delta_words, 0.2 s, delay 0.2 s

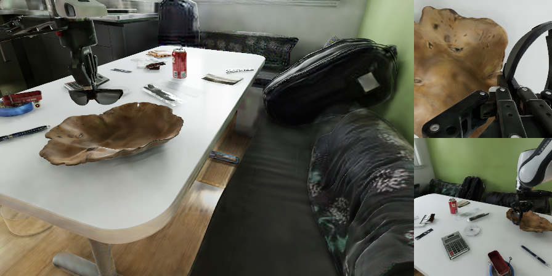R -280 222 573, 4 100 -4, -13 4 99, 8. Camera 328, 2 51 86, 100 -4 0

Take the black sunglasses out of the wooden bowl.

R left 67 up 3 away 26 tipnear 4 cw 20 tipleft 2 close 7
